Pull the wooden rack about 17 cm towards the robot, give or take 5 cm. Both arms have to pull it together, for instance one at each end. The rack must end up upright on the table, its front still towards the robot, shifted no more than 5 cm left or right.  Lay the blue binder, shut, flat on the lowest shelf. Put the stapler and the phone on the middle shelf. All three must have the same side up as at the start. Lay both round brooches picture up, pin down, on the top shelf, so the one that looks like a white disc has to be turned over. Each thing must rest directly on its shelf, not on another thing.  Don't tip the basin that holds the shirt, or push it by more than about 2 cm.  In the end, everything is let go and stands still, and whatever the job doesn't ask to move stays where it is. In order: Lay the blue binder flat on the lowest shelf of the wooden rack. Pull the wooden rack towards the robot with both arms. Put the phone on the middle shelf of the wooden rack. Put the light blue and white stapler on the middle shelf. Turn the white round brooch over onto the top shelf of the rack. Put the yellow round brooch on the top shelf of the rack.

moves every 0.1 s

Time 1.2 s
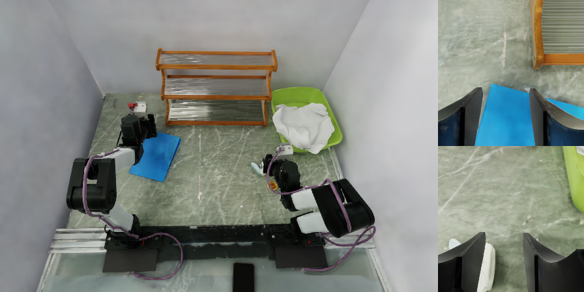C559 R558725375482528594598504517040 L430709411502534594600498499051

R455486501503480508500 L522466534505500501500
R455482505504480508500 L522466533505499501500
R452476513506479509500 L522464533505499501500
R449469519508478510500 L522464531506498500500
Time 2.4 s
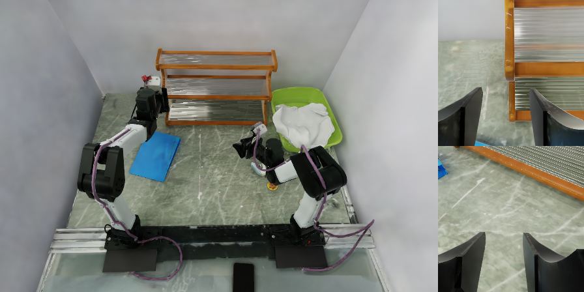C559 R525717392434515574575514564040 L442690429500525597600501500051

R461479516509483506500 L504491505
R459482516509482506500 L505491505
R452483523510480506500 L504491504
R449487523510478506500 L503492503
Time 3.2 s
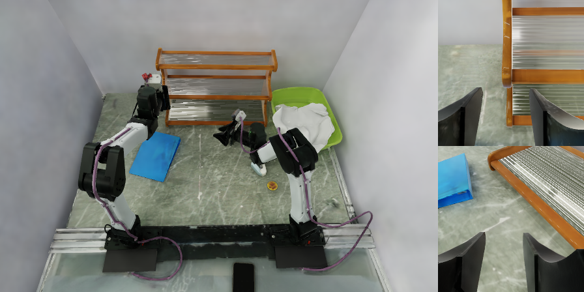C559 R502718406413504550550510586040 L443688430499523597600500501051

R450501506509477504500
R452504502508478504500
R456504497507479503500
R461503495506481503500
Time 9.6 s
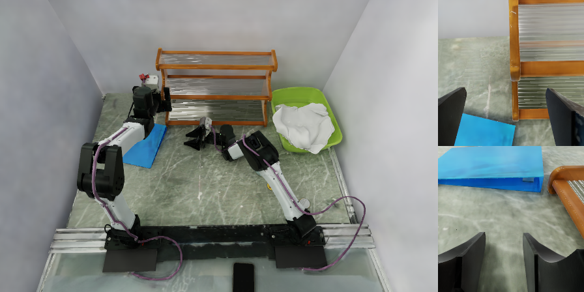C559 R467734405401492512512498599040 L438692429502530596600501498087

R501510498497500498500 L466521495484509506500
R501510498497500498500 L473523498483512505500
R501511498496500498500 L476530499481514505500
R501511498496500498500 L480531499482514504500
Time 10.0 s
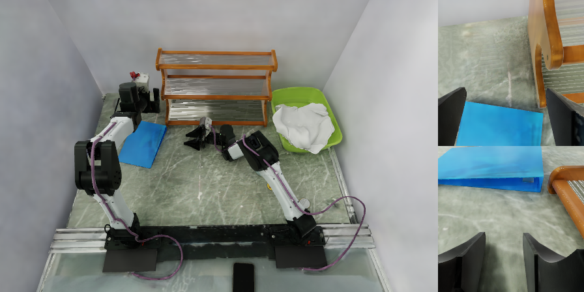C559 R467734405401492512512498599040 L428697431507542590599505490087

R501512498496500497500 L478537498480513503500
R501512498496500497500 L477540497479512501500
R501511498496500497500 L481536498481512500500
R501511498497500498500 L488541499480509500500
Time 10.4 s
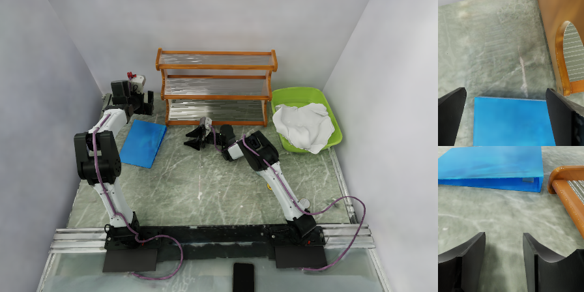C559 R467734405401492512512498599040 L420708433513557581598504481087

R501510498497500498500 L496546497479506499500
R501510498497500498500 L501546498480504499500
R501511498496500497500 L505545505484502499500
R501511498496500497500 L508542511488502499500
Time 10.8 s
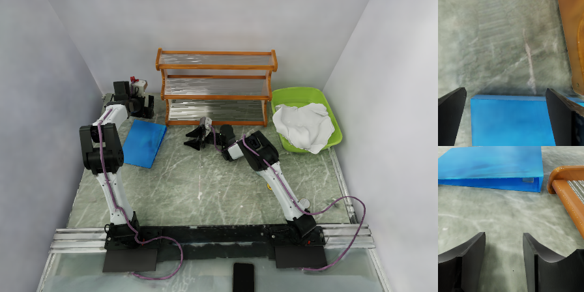C559 R467734405401492512512498599040 L418721435515569571598500479087

R501511498496500497500 L508527510493502500500
R501510498497500498500 L506522507495501500500
R501510498497500498500 L502519502497500500500
R501510498497500498500 L499518503
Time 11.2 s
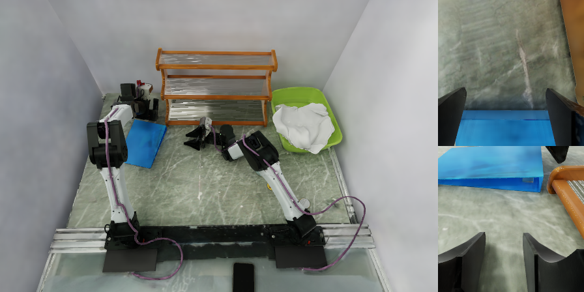C559 R467734405401492512512498599040 L421730438517572568597499477087

R501511498497500498500 L498520503
R501511497496500497500 L498515502
R501512498496500497500 L499509500
R501511498496500497500 L497506492
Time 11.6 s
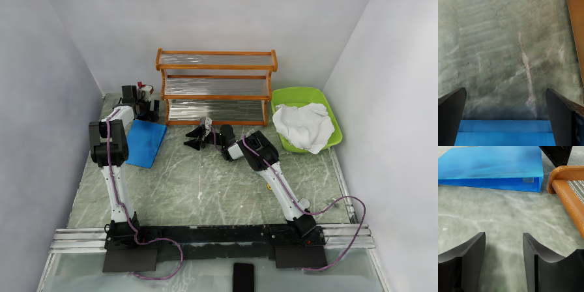C559 R467734405401492512512498599040 L421733439516571568597499477087

R501511498497500498500 L496505485
R501510498497500498500 L495509475
R501510497497500498500 L493506468
R501511497496500497500 L491500461499498500500
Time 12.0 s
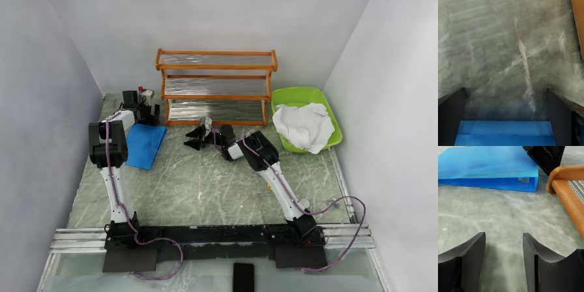C559 R467734405401492512512498599040 L421736435516571569597500477087

R501511497496500497500 L491502455498498500500
R501511497496500497500 L489502452497498500500
R502511497497500498500 L487502451497497500500
R502510497497500498500 L488501452496498500500
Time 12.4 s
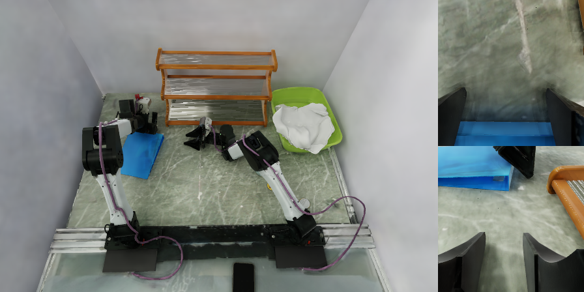C559 R467734405401492512513498599040 L419736423515570570598500479087

R501511497497500498500 L489501452496498500500
R501512497496500497500 L491501459496499500500
R501512497496500497500 L493501465497499500500
R502503497496500497500 L495501475
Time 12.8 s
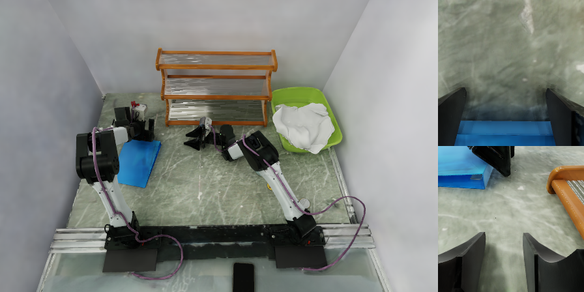C559 R467734405401492513513498599040 L417736414514571569598500481087

R501493497496499498500 L496500482
R497485494497499498500 L497500487
R493477491497498498500 L497500488
R483474485497496498500 L497489491497500500500
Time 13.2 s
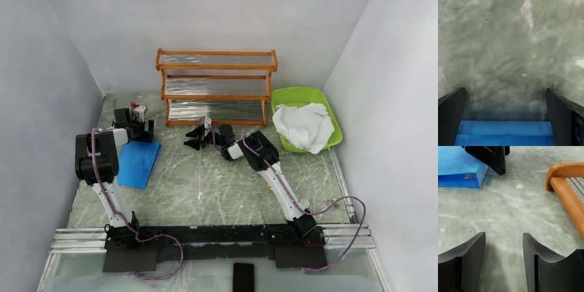C559 R466734406401495514514500599040 L417736413514571569598500481087

R475471478498493499500 L498477494
R471468475500492500500 L499462496498501500463
R470465475501492502500 L500449500500501500463
R474463481502493503500 L500445503502501501473
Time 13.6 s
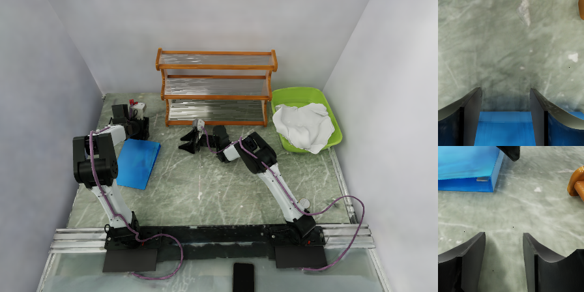C559 R460735400401498511511502599040 L417730412514572568598499481051

R483463488501494503500 L508448510507500502500
R490463494501496504500 L515456515510498502500
R494463498502496504500 L521462520512497502500
R495463498502497504500 L526459524515495502500
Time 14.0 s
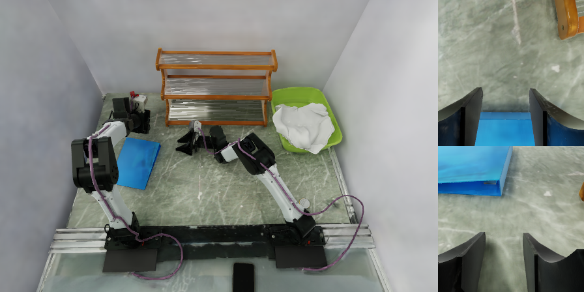C559 R458735398400499509509503600040 L422721415513568572598503480051

R495463498502496504500 L525451528519492501500
R495463498502497504500 L520446528521491500500
R495464498503497505500 L519442527523490499500
R495464498504497505500 L520441525524490498500
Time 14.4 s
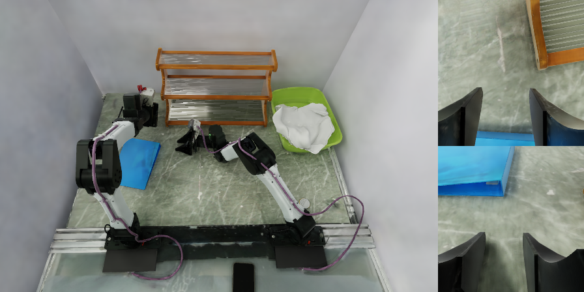C559 R457734397400501508508508599040 L430712421509557582599506485051

R496466500507498506500 L519444522523490497500
R498471503507499506500 L519446517522490496500
R499479504507500505500 L516450513520491495500
R500490504505500503500 L512455509517491495500
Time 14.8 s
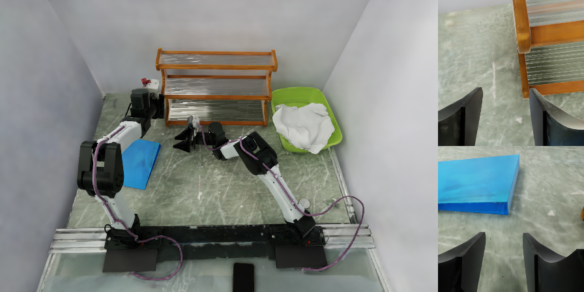C559 R456726397400497505505504600040 L438700427506541591599506491051

R501497503503501502500 L510461506515492495500
R501499503 L506469503512493496500
R501501503 L505473502510494496500
R501502503 L503476501509495496500
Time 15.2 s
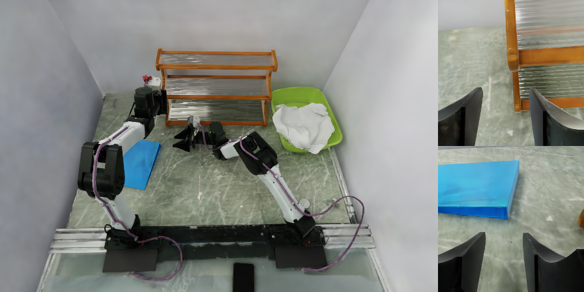C559 R456725397400495505505502600040 L441694429503533594600504495051

R501503503 L503476500508496496500
R501504502 L504477499508496497500
R501504502 L504477498508496497500
R501505501 L505477498508497497500
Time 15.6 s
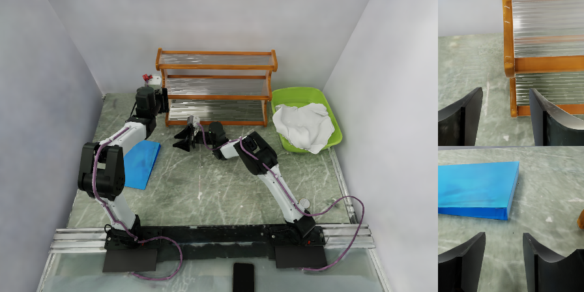C559 R456725397400495505505502600040 L442691429502529596600503497051

R501505501 L504478499508497497500
R501505501 L502481499506497497500
R501504501 L500484498505497498500
R501504500 L499486497504497498500
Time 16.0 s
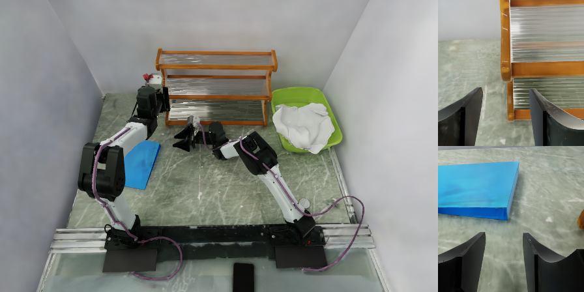C559 R456725397400495505505502600040 L443690429501527596600502498051

R500504500 L499486497504498498500
R500504500 L499486497504498498500
R500504500 L500486497504498498500
R501504500 L500488498503498498500
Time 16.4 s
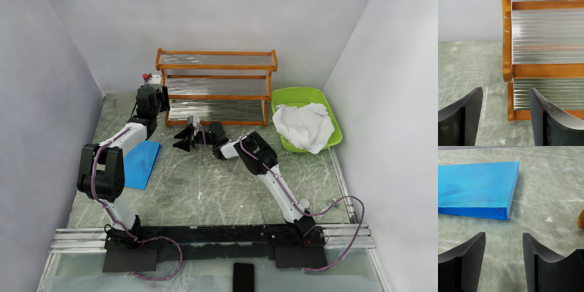C559 R456725397400495505505502600040 L443688429500525597600501500051

R501504500 L500492499
R501504500
R500504500 L499502500
R500504500 L500503500
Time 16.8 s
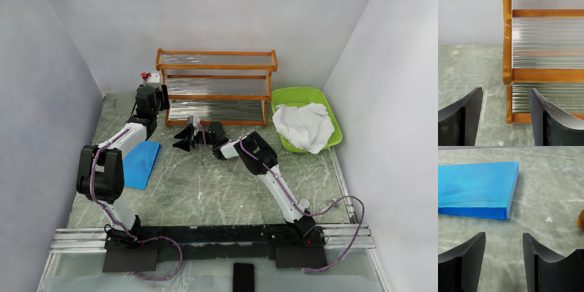C559 R456725397400494505505502600040 L443686429499523597600500501051

R500504500 L500503500
R500504500 L500503500
R500503500 L500502500
R500503500 L500502500
R500503500 L500503500
R500503500 L500503500
R500503500 L500502500
R489506501 L500502500
R477508501 L500502500
R479508502 L500502500
R476513497 L500502500
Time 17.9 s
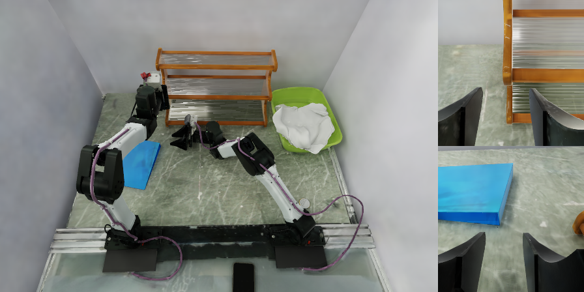C559 R452726399400494506506501600040 L443686429499523597600500501051

R478516494
R478516497 L500502500
R485513497 L500502500
R490513496
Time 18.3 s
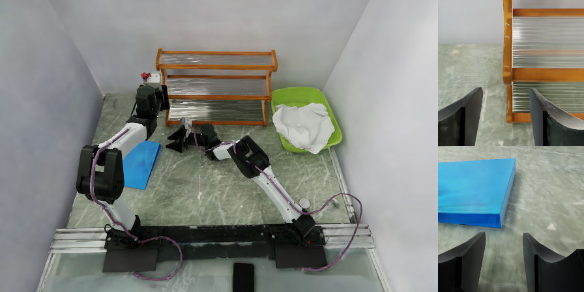C559 R447731399400495506506502600040 L443686429499523597600500501051

R494511496
R494509497
R494508496
R495508495
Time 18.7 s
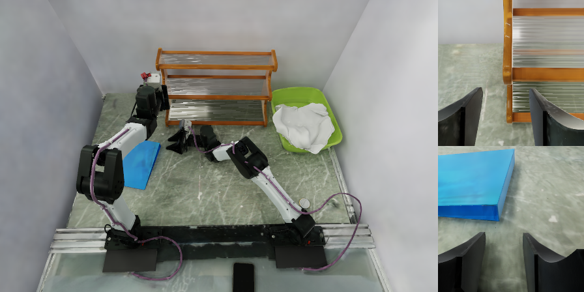C559 R446734399400496507507503600040 L443686429499523597600500501051

R495506495
R495509495
R495511494
R496511494
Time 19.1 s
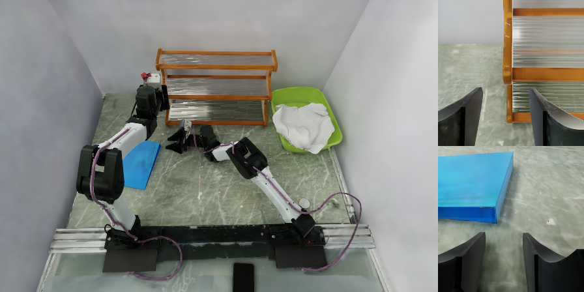C559 R446734400400494507507501600040 L443686429499523597600500501051

R497511493
R497511493
R497512492
R497512492498499498500
R497512493498499498500
R497512493498499498500
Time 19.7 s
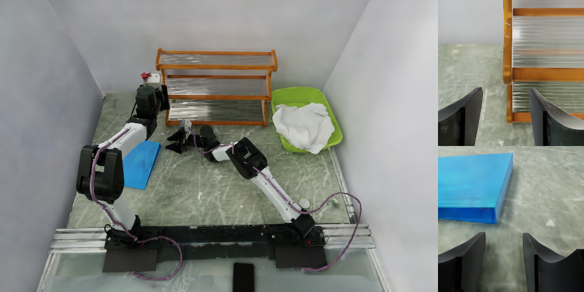C559 R446734400400493507507499600040 L443686429499523597600500501051

R498511493498498498500
R498511493497498498500
R499511494497498498500
R499511494497498497500
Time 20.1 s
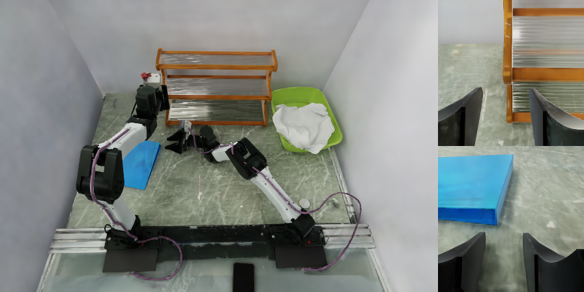C559 R445734400401492507507498600040 L443686429499523597600500501051

R499511495497499497500
R500511495497499497500
R500510496497499497500
R500510496497499497500
R500510496497499497500
R500509496497499498500
R500509496497499498500
R500509496497499498500
R500509496497499498500
R500509496497499498500
R500509496497499498500
R500509496497499498500
R500509496497499498500
R495510495497499498500
R491510495497499498500
R487510495497499498500
R486510496497500497500
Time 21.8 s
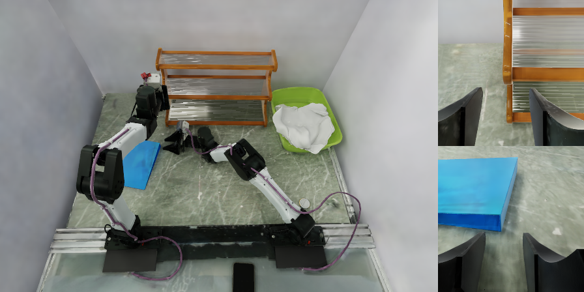C559 R442733398400492505505498600040 L443686429499523597600500501051

R487510498497501497500
R488510500497501497500
R489509501497501497500
R489510502497502497500
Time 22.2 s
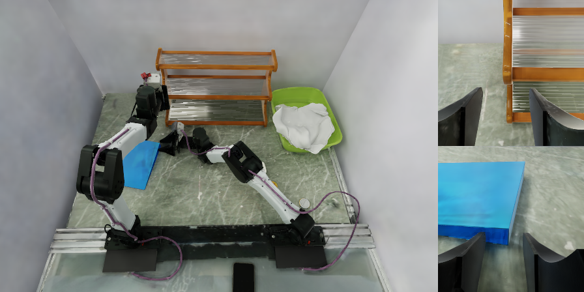C559 R437734396400492503504498600040 L443686429499523597600500501051

R490510503497502497500
R489510503497503498500
R494510504497503498500
R498511504497503498500
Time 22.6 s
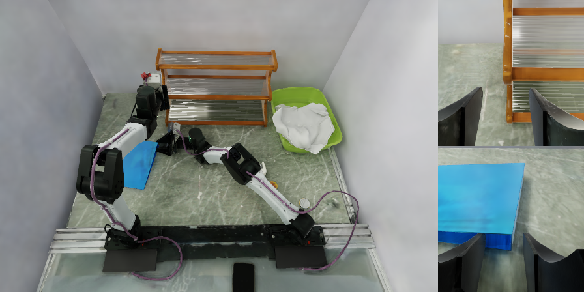C559 R434734396400492504504498600040 L443686429499523597600500501051

R501511504497502497460
R502511504497502497460
R502510504497502497474
R503511503498501498500
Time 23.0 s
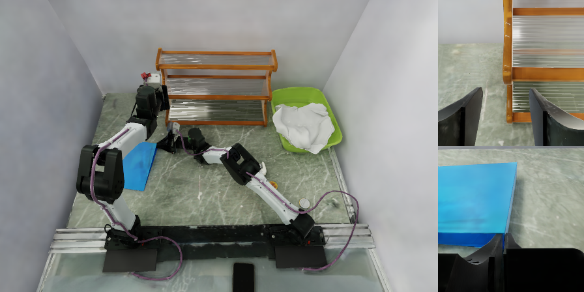C559 R433733396400492506506499600003 L443686429499523597600500501051

R504510503498501498500
R504510503
R504505503
R504500503
R504492503
R504485503
R510477502
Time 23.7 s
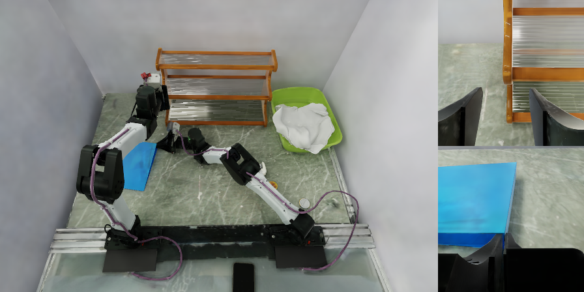C559 R433733396400493506506500600003 L443686429499523597600500501051

R515469502
R522464502
R526458504
R528453507
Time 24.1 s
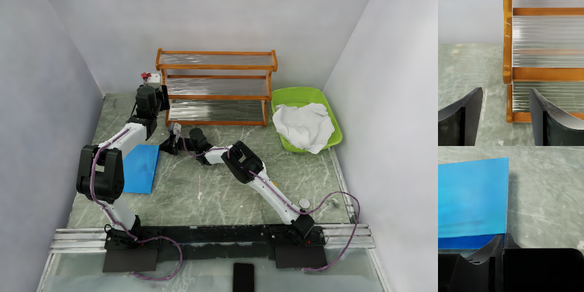C559 R437734393400498506506503600002 L443686429499524597600500501051

R528449508503499503499
R523450511504499504498
R517450513505500506499
R511450514506501507499
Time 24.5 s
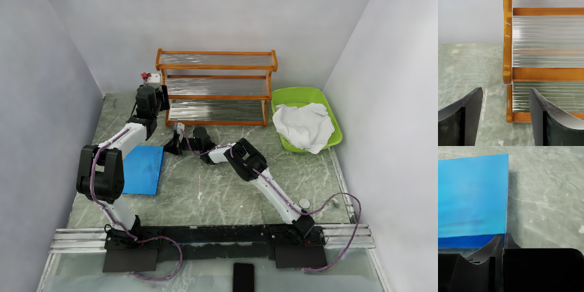C559 R441734392400502504504506600002 L443686429499524597600500501051

R508450514506501507499
R508450514506502507499
R508450514506502507499
R507451513506502507499
R504452513506502507499
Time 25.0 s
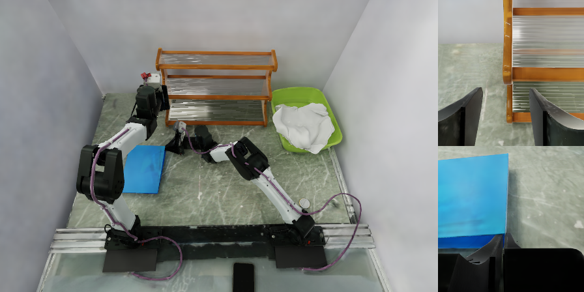C559 R444733393400503505505508600002 L443686429499524597600500501051

R501454511507502508499
R496456506508501509499
R494461501508500508499
R494471499507499507499
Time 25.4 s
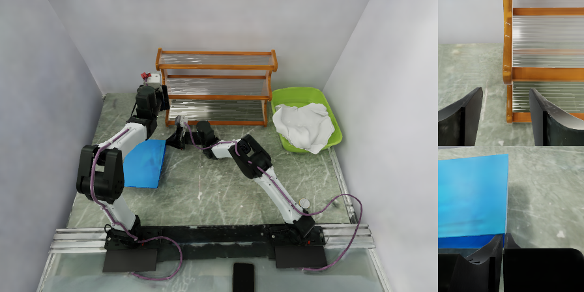C559 R445725396400499506506505600002 L443686429499524597600500501051

R496483500505500505499
R497493501503500503499
R498499501
R498501500
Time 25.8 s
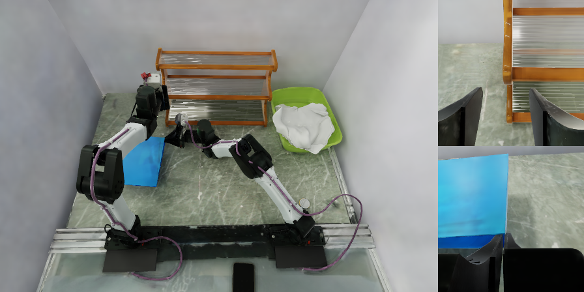C559 R444721396400496506506502600002 L443686429499524597600500501051

R498502500
R498503500
R498503500
R499504499
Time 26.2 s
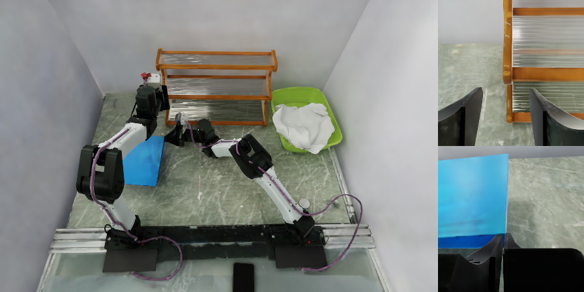C559 R444720397400495506506501600002 L443686429499524597600500501051

R499506499
R500508499
R500507499
R509505502498504499499
R519502506497509499499
R533499510496516500499
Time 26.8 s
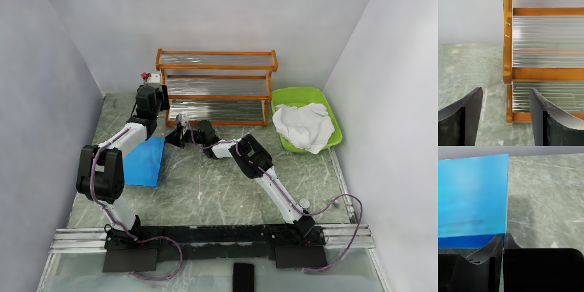C559 R446723396400497508508503600002 L443686429499524597600500501051

R544490515495521501499
R537475517499520503499
R541462523501523506499
R545461524502525506499
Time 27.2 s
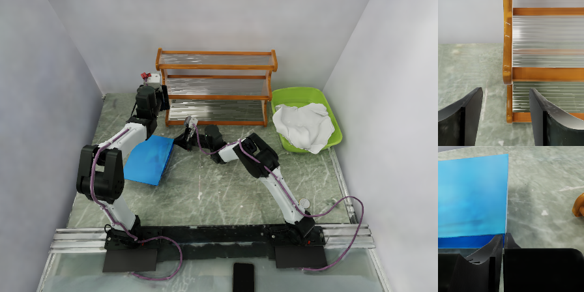C559 R456724397403500525525508597002 L443686429499524597600500501051

R539471517501521505499
R542478515500523504499
R545482514499525504499
R552486511497528504499
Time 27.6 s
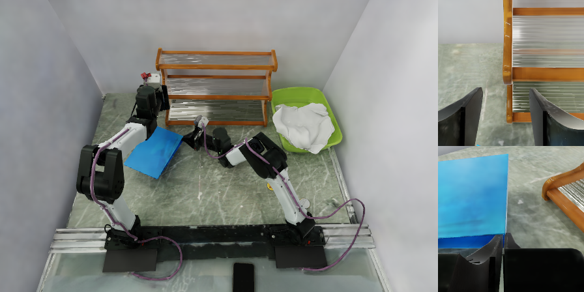C559 R466722399410501543543511590002 L443686429499524597600500501051

R555483512498530504499
R555480513500532505499
R555479513501533505499
R555481511502533504499
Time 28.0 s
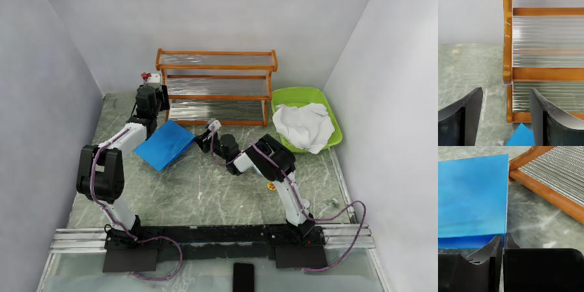C559 R480722400424504565565513575002 L443686429499524597600500501051

R554483509502533503499
R554485507503532502499
R551485505504532502499
R549484502505531500499
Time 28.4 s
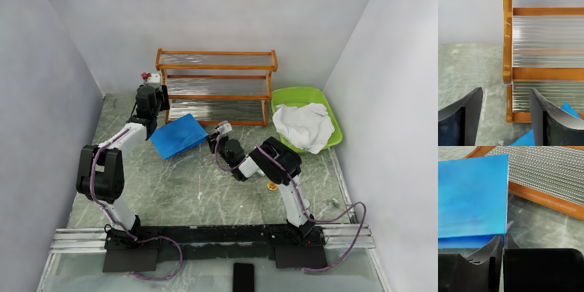C559 R494722402447506584584512553002 L443686429499524597600500501051

R549484501506531499499
R551482500507531497499
R553480500508531496499
R555480499508531495499
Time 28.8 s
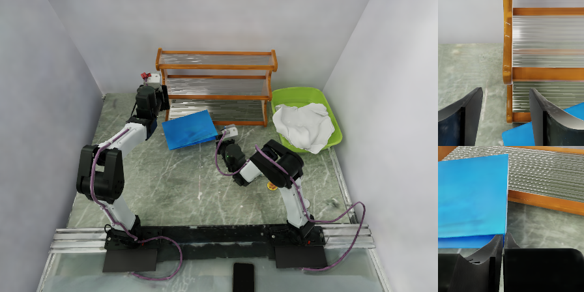C559 R506720402471505595595507529002 L443686429499524597600500501051

R556479497507531493499
R550483509507527494499
R544487522506523494499
R531493535505516496499
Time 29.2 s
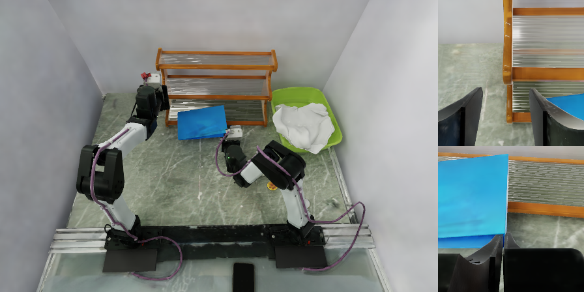C559 R516716404492501600600500508002 L443686429499524597600500501051

R520498545503510498499
R515507539501507497499
R511518536498503496499
R506524535497501495499
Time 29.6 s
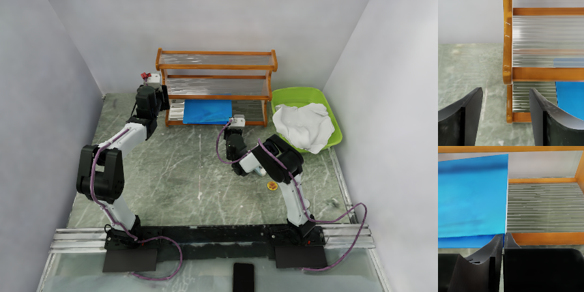C559 R520714417501496600600502499002 L443686429499524597600500501051

R503522532497499495499
R503524530497499495499
R505525524497499495499
R504525522497499496499
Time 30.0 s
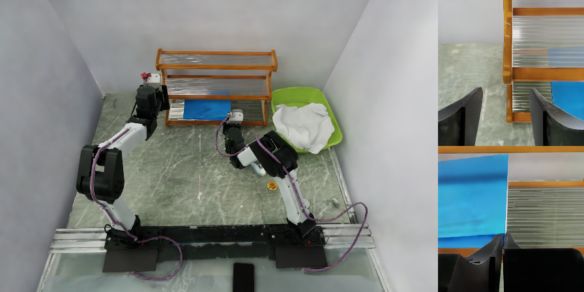C559 R520717426501497600600502499002 L443686429499524597600500501051

R504522515497499496499
R505523510497500496499
R505521506498500496499
R504521505499500497499
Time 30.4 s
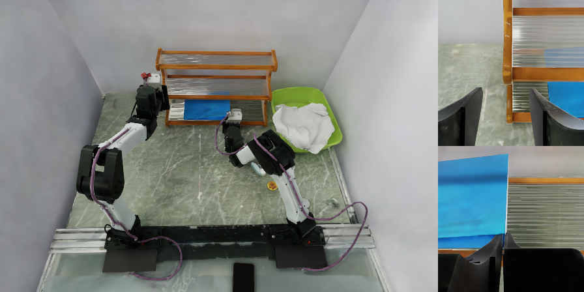C559 R519722429500498600600500500002 L443686429499524597600500501051

R506519504499500497499
R506516504
R506512505
R506511505
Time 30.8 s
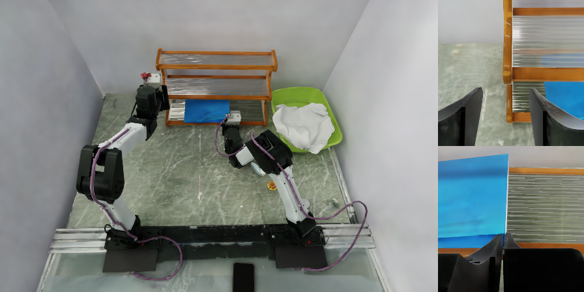C559 R519726429500500600600499500002 L443686429499524597600500501051

R507512505
R507510504
R507508503
R508507503
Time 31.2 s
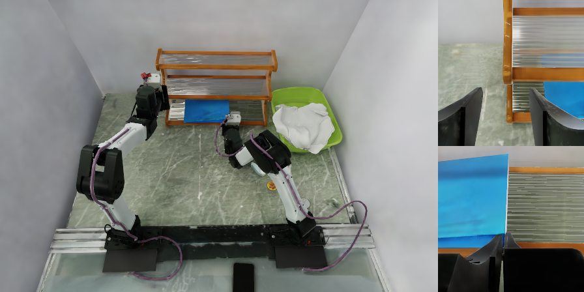C559 R519727430499499600600500501002 L443686429499524597600500501051

R508507503
R507507503
R507507502
R507507502
R506506501
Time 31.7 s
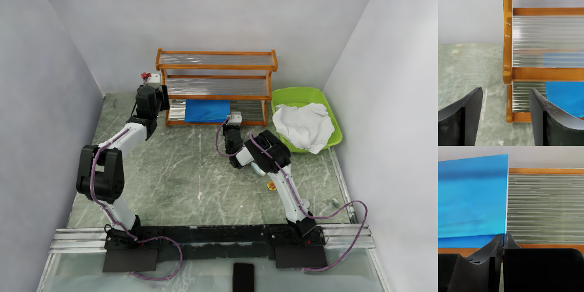C559 R520727430500498600600500500002 L443686429499524597600500501051

R504505500
R502505499
R501505499
R501505499
R500505499
R500505499
R500505499
R501505499
R501505499
R501505499
R500505499
